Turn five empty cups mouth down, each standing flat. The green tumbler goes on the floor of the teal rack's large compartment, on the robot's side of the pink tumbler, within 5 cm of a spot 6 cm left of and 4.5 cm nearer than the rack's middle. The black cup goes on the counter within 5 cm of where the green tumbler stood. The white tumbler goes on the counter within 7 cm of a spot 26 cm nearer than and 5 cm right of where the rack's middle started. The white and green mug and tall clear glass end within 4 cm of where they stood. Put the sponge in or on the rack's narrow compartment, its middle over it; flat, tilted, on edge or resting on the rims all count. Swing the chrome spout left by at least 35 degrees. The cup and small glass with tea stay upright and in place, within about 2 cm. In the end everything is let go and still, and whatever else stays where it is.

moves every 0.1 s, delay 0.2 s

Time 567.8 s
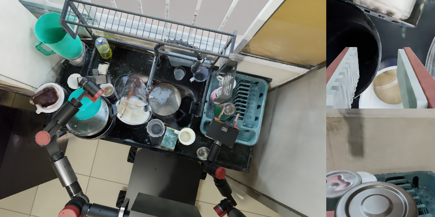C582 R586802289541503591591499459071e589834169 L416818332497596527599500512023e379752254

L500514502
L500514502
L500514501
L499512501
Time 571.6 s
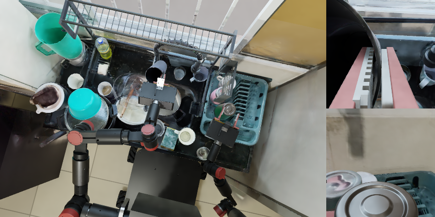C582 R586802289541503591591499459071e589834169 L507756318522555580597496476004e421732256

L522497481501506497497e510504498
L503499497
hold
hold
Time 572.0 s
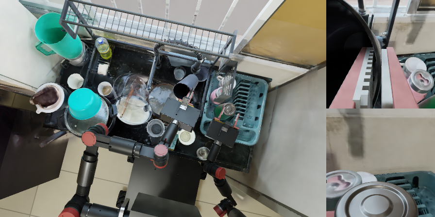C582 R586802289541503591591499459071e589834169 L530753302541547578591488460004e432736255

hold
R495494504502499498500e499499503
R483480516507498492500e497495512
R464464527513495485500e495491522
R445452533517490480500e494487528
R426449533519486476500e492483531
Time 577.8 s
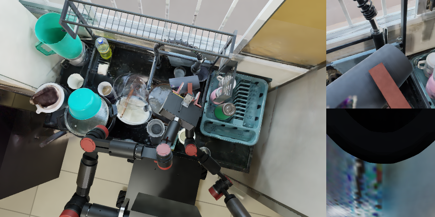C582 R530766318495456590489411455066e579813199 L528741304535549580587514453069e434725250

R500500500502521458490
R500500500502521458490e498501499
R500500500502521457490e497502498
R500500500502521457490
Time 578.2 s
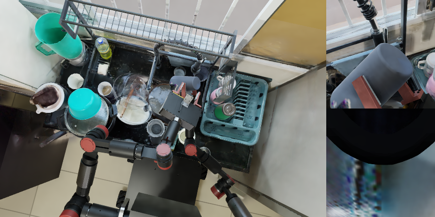C582 R530766318495455589424444468066e581812200 L528741304535549580587514453069e434725250

R500500500502521458490
R500500500501512477490
R500500500500502497490
hold
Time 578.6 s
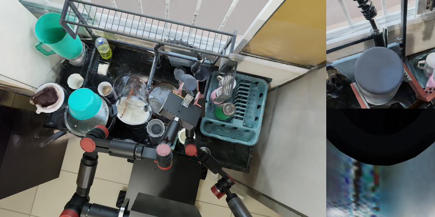C582 R530766318495455589400500495066e581812200 L528741304535549580587514453069e434725250

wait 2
R499487493
R498475487
R496472485
R496471485
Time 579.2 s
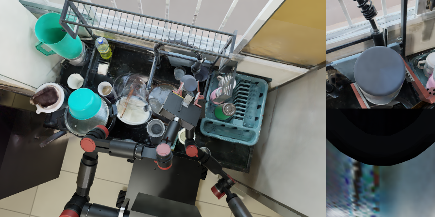C582 R530763316496456590400502497066e581813200 L528741304535549580587514453069e434725250

R497471485e492502497
R497471485e490501497
R497483491
R499497498
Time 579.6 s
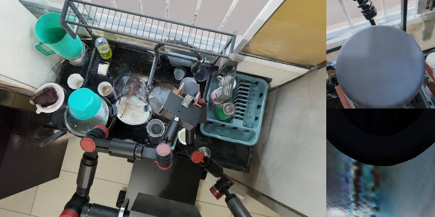C582 R529750310496456589400503497066e580813199 L528741304535549580587514453069e434725250

hold
hold
hold
L500500500500500500460
L500500500500500500460
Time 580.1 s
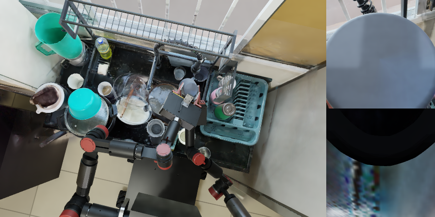C582 R528747308496455589400502496066e578813199 L528741304535549580587514453069e434725250

L500500500500500500460
L500500500500500500460
L500500500500500500460
hold
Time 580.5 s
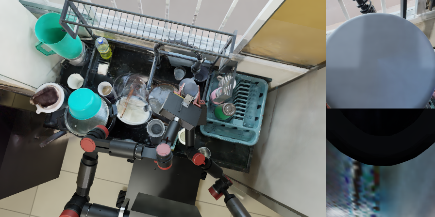C582 R528747308496455589400502496066e578813199 L528742304535549579587514452061e434725250

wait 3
R500500500500500500514
R500500500500500500505
hold
hold
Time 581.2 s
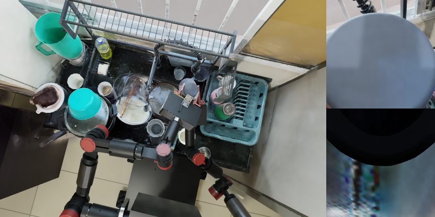C582 R528747308496455589400502496069e578813199 L528742304535549579587514452061e434725250

hold
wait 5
L499491513
L499483526
L499480530
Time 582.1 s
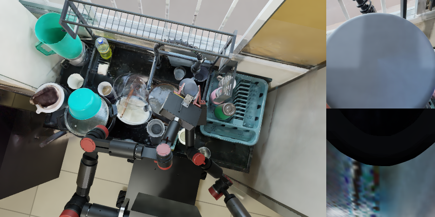C582 R528747308496455589400502496071e578813199 L528741305535550579587515452061e434725250

L499480530
L500489516
L500497503
hold
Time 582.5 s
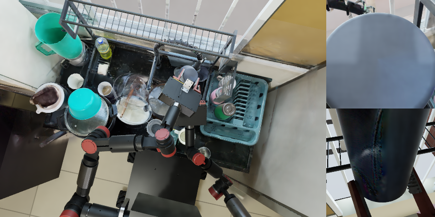C582 R528747308496455589400502496071e578813199 L527734317535549580587515453061e436724249

hold
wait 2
L486506508498497499490e492507506
L449523528492490496490e472525520
L405542547486482493490e450547531
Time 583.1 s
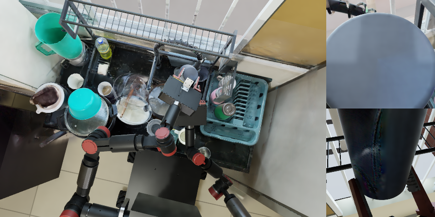C582 R528747308496455589400502496071e578813199 L526734318535550579587514453061e434726250

L376555552485477493490e438560529
L375556542487476494490e440558519
L412541524491483496490e460539508
L465517508496493499490e484516502
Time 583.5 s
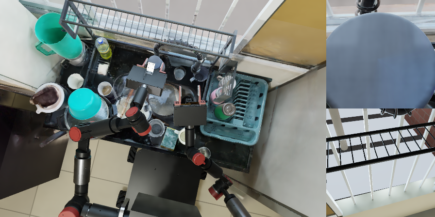C582 R528747308496455589400502496071e578813199 L484751336518561577598499478061e417742259

L494504501
hold
hold
hold
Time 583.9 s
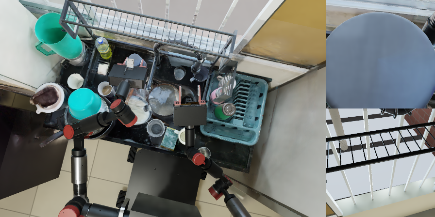C582 R528747308496455589400502496071e578813199 L469758339511566575599496488061e408751261

L497512509499498499490e499508501
L487546530497493498490e499526501
L472588548496487498490e499547500
L457618551495484500490e498560496
L447629541495486504490e497561491
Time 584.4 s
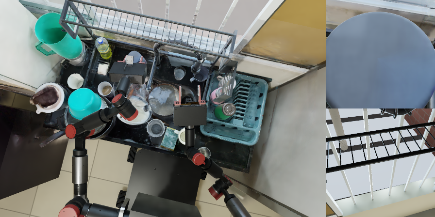C582 R528747308496455589400502496071e578813199 L465771348508566574600493495061e408758261

L450613524496490506490e497551489
L465576511498493505490e498533491
L485531502499497502490e499514496
L498504500
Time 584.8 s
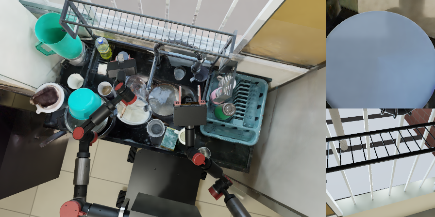C582 R528747308496455589400502496071e578813199 L444820363490571570599499515061e407780258

hold
hold
hold
hold
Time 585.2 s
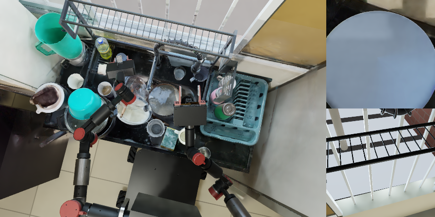C582 R528747308496455589400502496071e578813199 L442824363488571569599500517061e407782257

L500502505
L499505511
L499506513
L500503508
L500505502
L500509500
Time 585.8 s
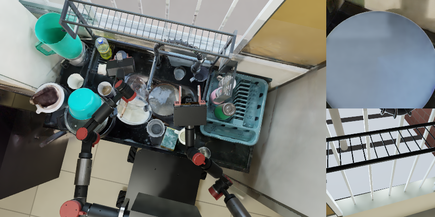C582 R528747308496455589400502496071e578813199 L442825367489571569599499517061e410782257

L501507500
hold
L500500500500500500514
L500500500500500500510
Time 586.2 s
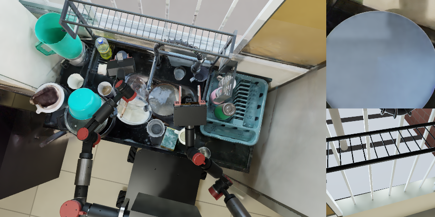C582 R528747308496455589400502496071e578813199 L442827367489571570599499516061e411782257

L500500500500500500507
hold
hold
hold
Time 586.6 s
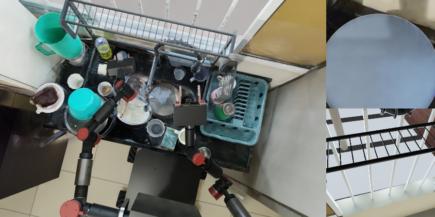C582 R528747308496455589400502496071e578813199 L442827367489571570599499516071e410782257

L501482492
L502463483
L506458480501502499500
L511461479502504498500
L512461478502504497500
L512462478502504497500
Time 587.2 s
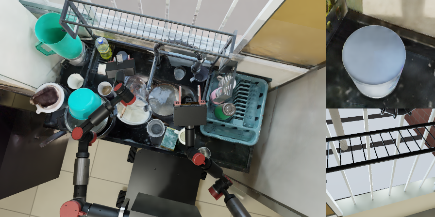C582 R528747308496455589400502496071e578813199 L445814360491571570599499514070e405779258

L512461479502504497500
L512461479502504497500
L507478488501502498500
L501495498
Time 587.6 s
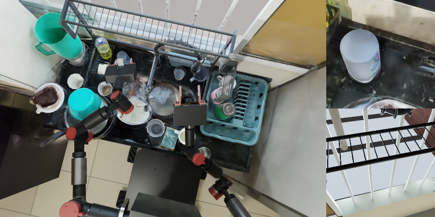C582 R528747308496455589400502496071e578813199 L451797351499569573600494507070e401776258

hold
hold
hold
L510497497499502500500e507498501
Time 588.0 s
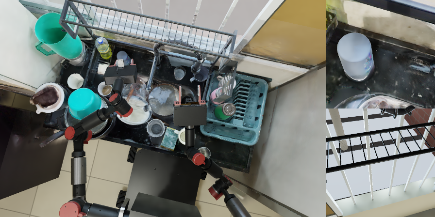C582 R528747308496455589400502496071e578813199 L452792349501568573600492506070e401774259

L535489489497508502500e526494504
L560481478494514504500e545489504
L573480468493518505500e554485502
L569483465493518505500e550486498
L545489475496513503500e533491497
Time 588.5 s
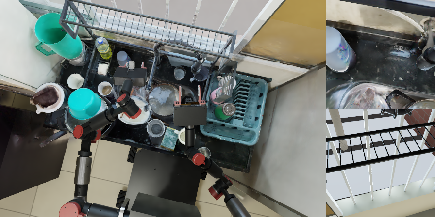C582 R528747308496455589400502496071e578813199 L469788343508573568600497491070e412771260

L519495489498505501500e513497498
L502500498
hold
hold
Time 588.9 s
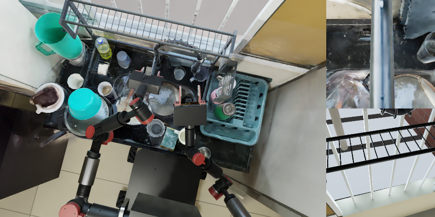C582 R528747308496455589400502496071e578813199 L485784334515577562597500477070e425768259

hold
L498505501
L496511501
L495514501
L495513501
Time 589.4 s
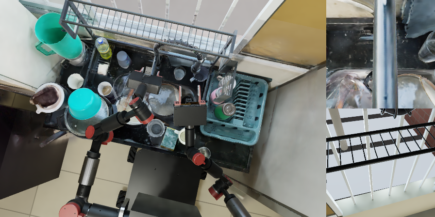C582 R528747308496455589400502496071e578813199 L485786334514577562597500477070e424769259

L497509501
L497509501
L496511502
L494513502
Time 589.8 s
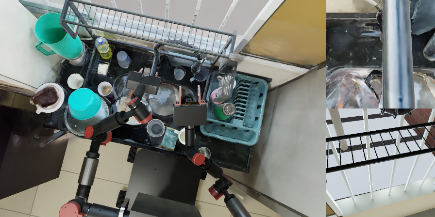C582 R528747308496455589400502496071e578813199 L483791335514577562597500477070e422773259

L495513501
L497509501
L494504504500504500500
L490501507501507500500
